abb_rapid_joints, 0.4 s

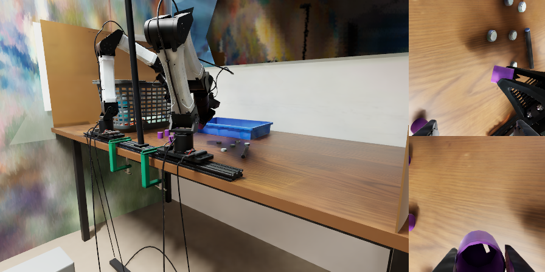R joints 23 64 22 -4 -13 25, 252 -100 90, 53 47 -70, 21 -88 -43, 27. L joints -15 90 64 -45 44 -23, 290 53 170, 5 -73 -68, -2 -69 73, 44. Camera -519 -792 242, 74 64 -20, 66 -75 0
T_ROB_R: MoveAbsJ [23.2,63.9,22.0,-4.2,-13.0,25.2], vmax, fine, tool0;
T_ROB_R: g_MoveTo 26.8;
T_ROB_L: MoveAbsJ [-15.0,90.0,64.0,-44.6,44.1,-23.3], vmax, fine, tool0;
T_ROB_L: g_MoveTo 44.0;

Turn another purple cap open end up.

T_ROB_R: MoveAbsJ [32.7,76.6,29.3,-14.1,5.9,27.2], vmax, fine, tool0;
T_ROB_R: g_MoveTo 20.7;
T_ROB_L: MoveAbsJ [-23.1,81.7,54.4,-40.8,25.4,-15.2], vmax, fine, tool0;
T_ROB_L: g_MoveTo 44.3;
